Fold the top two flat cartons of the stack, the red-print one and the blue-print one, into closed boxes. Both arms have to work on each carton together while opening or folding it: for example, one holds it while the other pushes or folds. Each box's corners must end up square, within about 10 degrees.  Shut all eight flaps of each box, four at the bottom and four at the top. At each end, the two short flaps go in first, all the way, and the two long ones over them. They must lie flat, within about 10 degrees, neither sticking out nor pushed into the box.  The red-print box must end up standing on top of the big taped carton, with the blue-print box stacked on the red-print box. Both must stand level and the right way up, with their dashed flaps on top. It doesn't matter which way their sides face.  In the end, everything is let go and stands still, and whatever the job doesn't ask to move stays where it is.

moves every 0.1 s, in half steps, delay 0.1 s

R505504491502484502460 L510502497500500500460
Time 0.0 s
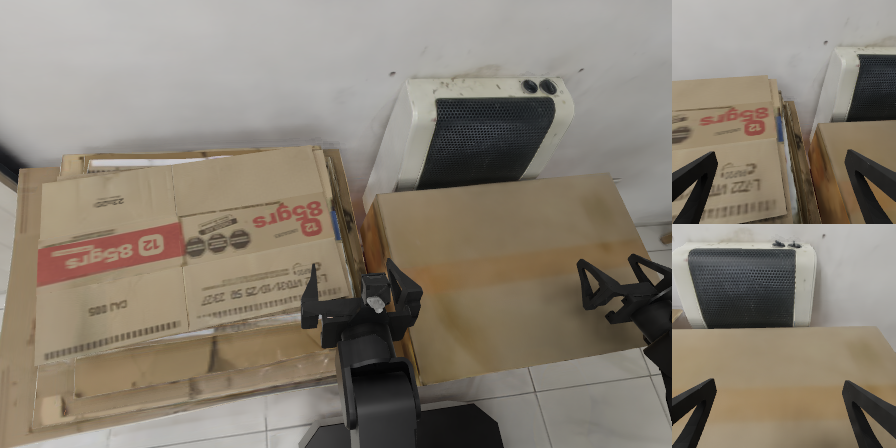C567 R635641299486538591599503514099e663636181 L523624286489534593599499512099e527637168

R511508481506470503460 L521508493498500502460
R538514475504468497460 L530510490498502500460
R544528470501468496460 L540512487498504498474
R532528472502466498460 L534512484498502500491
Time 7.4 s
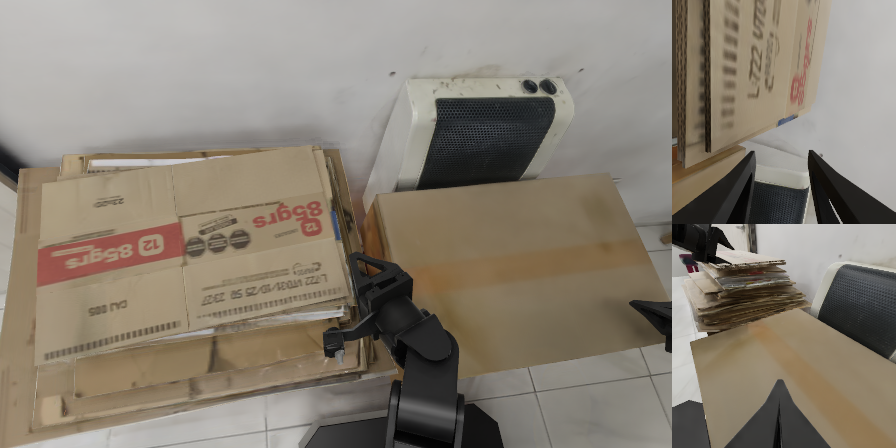C567 R646646281410520540541500591000e710610196 L526638291456545578478411539040e527636182

R507510493500490500500 L493524493e514504488
R506508501 L487518490e514504486
R500506498 L485514478
R499504496 L490516466
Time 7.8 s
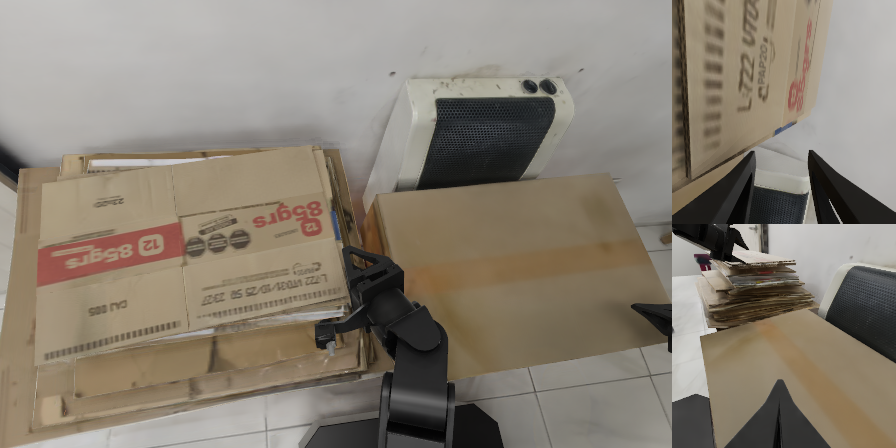C567 R647647280408520535535499593000e711609199 L524640293456546577477411540040e528636183

R499504496 L488516458
R499504496 L483508459
R498502498 L479504461
L477504461
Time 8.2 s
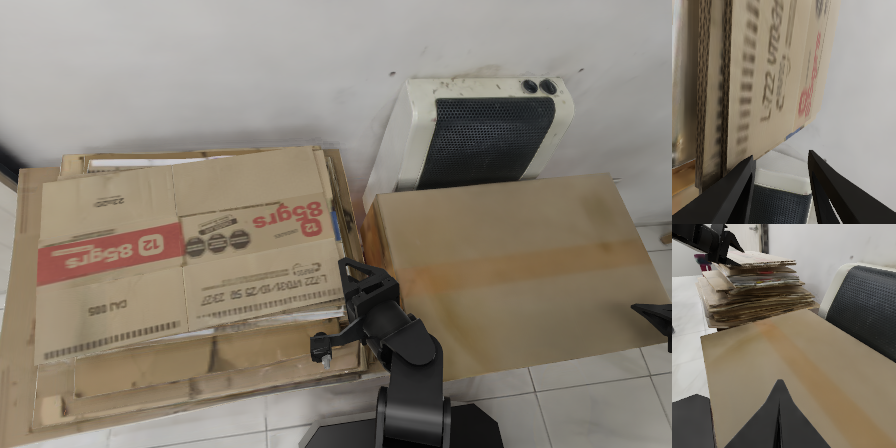C567 R647647280408520535535499594000e711609199 L523641288457547577476412541040e528637179

L477504459e504502456
L479504459e506502456
L479506459
L485506464
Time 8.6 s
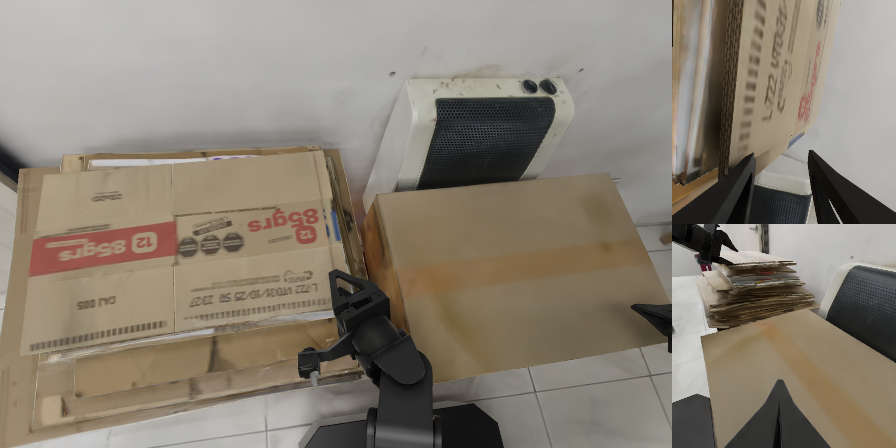C567 R647647280408520535535499594000e711609199 L519641283457547577476412541040e527637174

L486504470
L485504476
L487504476
L487506474
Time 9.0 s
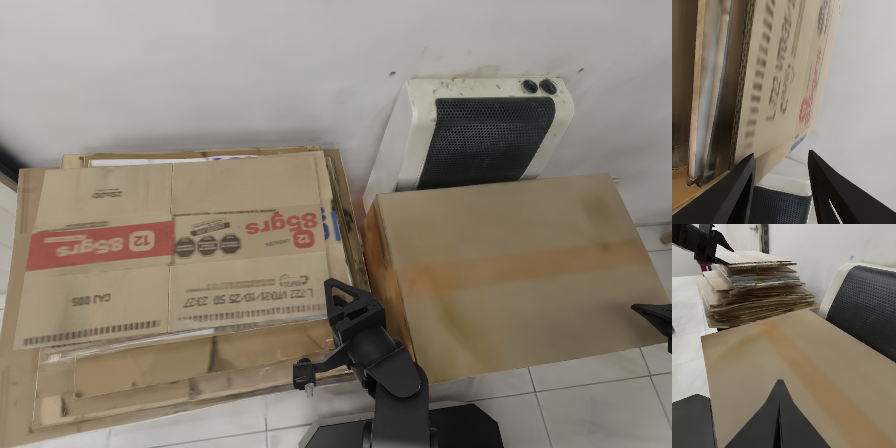C567 R647647280408520535535499594000e711609199 L518641280457547577476412540040e526636171

L486506470e508500469
L488506472e510500469
L489506476
L494504483
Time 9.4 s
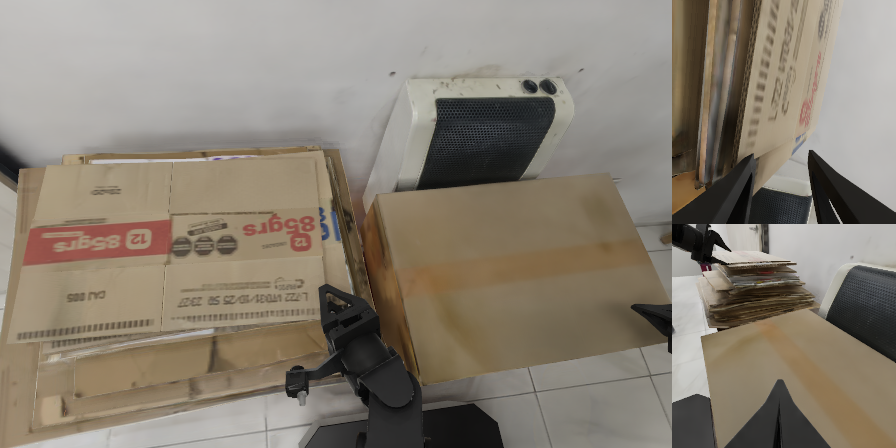C567 R647647280408520535535499594000e711609199 L516641278457547577477412541040e526636168

L496504485
L498504486
L498504486
L498504486
L498504488
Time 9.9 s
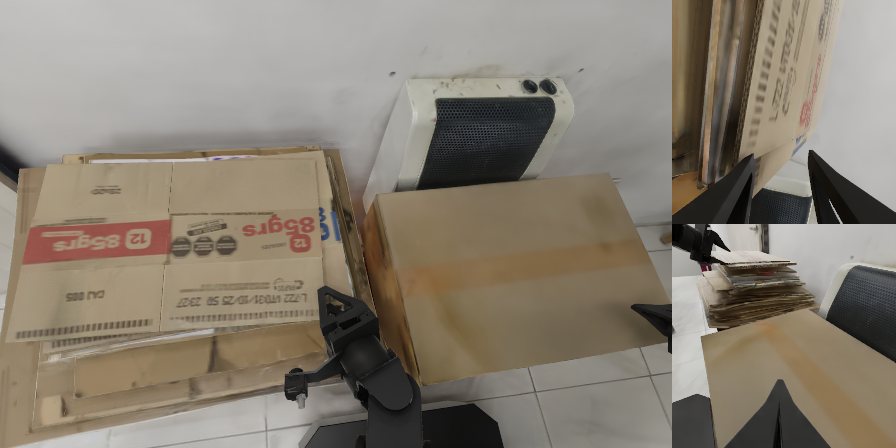C567 R647647280408520535535499594000e711609199 L516641277457547577477412541040e526636168

L499504494
L501502496
hold
hold
hold
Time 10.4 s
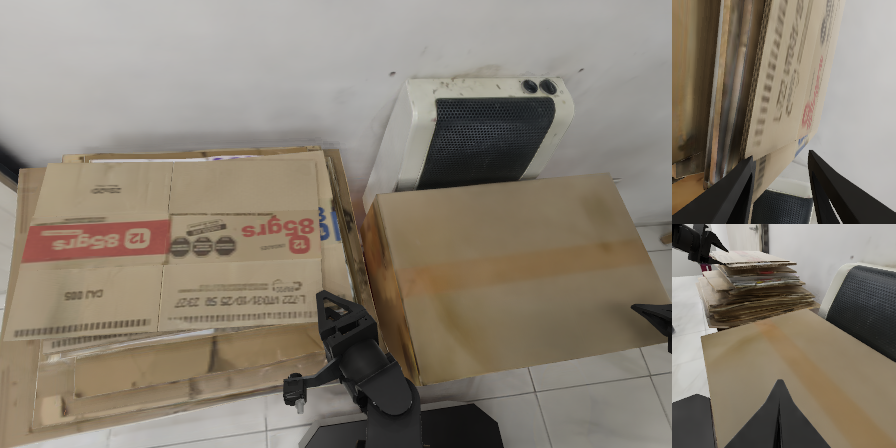C567 R647647280408520535535499594000e711609199 L515642276456547576477412541040e526636166

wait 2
L502498488506512503500
L503498474512526504500
L496506457511530510500
L494508457511530512500
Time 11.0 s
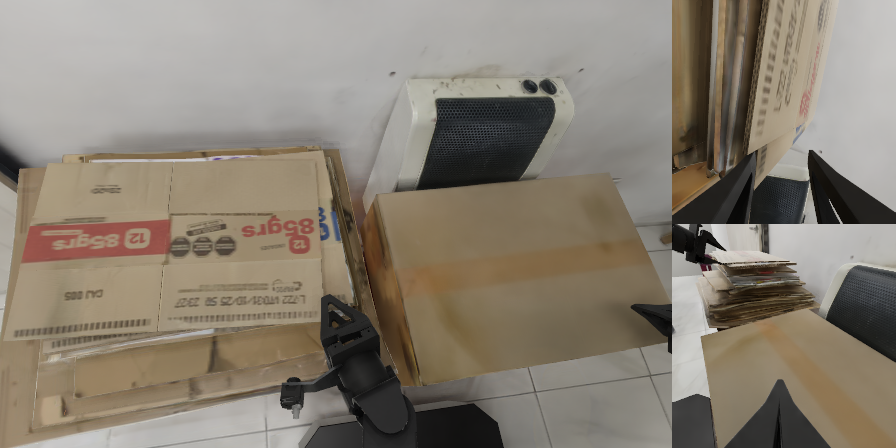C567 R647647280408520535535499594000e711609199 L516641273464542583481409537040e523634160

L489510474515524510500
L474516484519518509500
L471526508511514508500
L473538519501510506500
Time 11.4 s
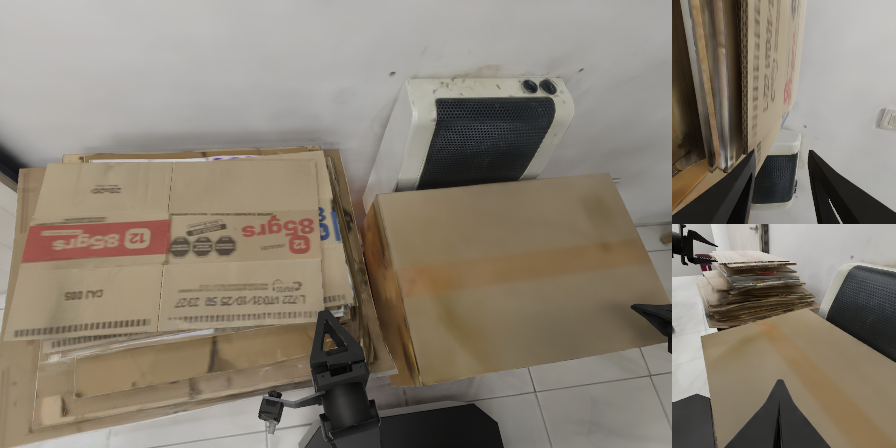C567 R647647280408520535535499594000e711609199 L515640270477526594491404525040e513629149

L482520530503508504500
L484506532505508505500
L488500529505506505500
L489496519
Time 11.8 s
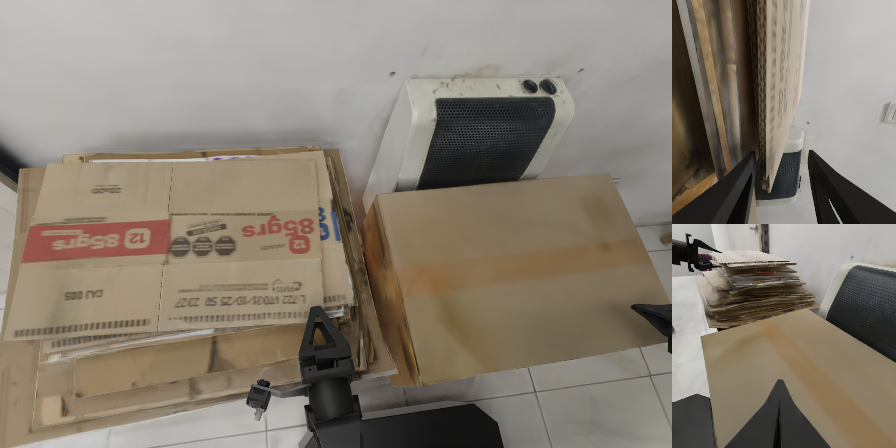C567 R647647280408520535535499594000e711609199 L513643272482523596494403522040e510628150

L494492513
L496480514
L494472515
L496470516
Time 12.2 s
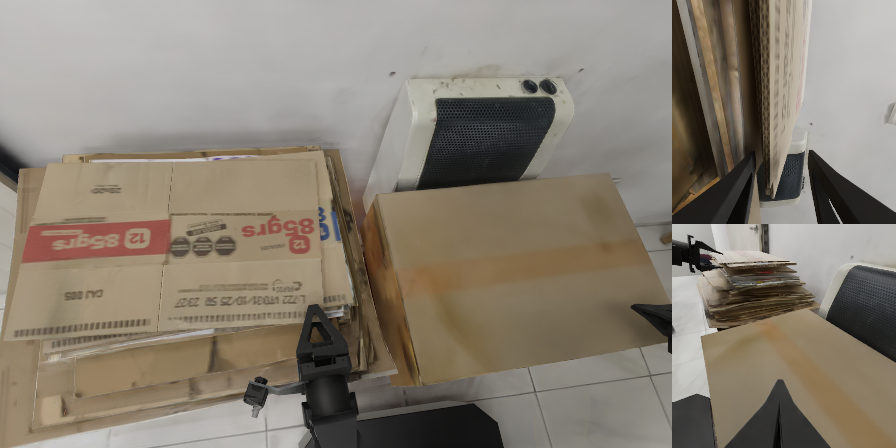C567 R647647280408520535535499594000e711609199 L512644273482525595495403525040e509628151

L496476516
L496484514
L496484512
L496484512
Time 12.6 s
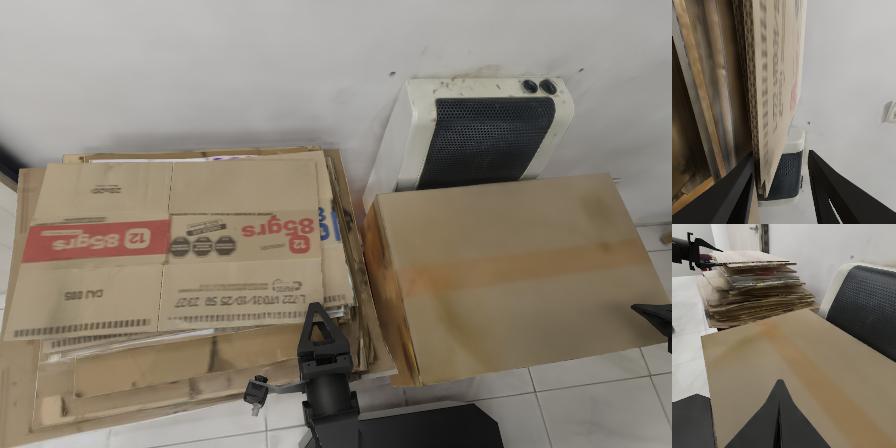C567 R647647280408520535535499594000e711609199 L512642273482524595495403524040e509628151

L497488510
L497494506
hold
hold
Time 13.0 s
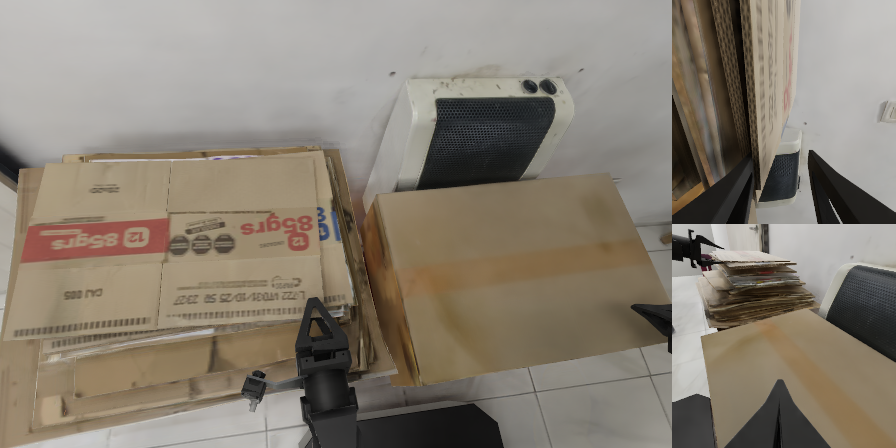C567 R647647280408520535535499594000e711609199 L511640274482523596496403522040e508628152

L500504500500500500460
L500508498502500502460
L501512496502500502474
L501520494499500504495
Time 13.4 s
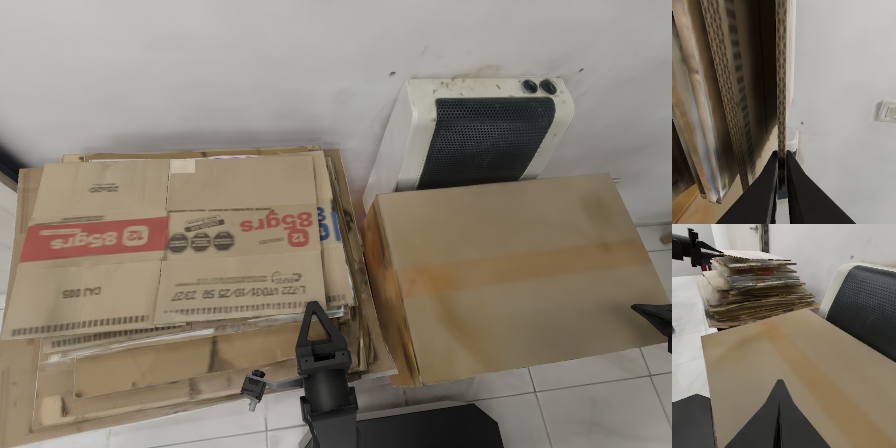C567 R647647280408520535535499594000e711609199 L511639275482520596496402520005e508628152

L501524492
L501522492
L501516492
L501516492
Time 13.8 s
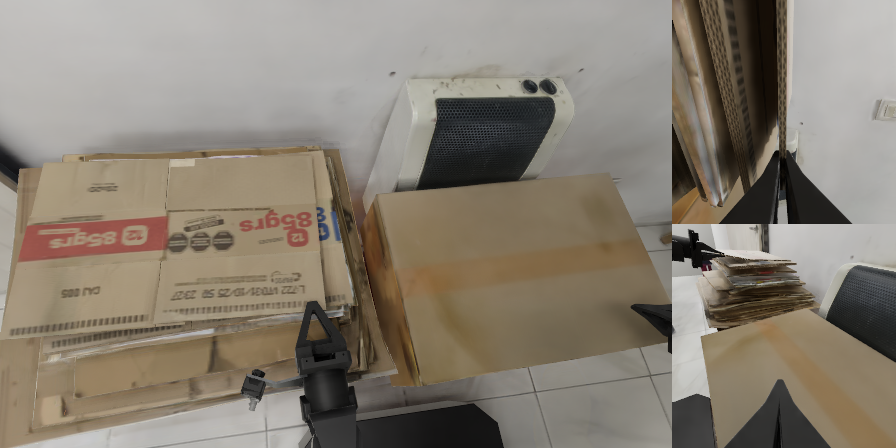C567 R647647280408520535535499594000e711609199 L511640275482519596497402519004e508628152

L501516494
L501516494
L501514494
L501510494
L501508494
L501508496
L501506496
L501506496
L500506498
hold
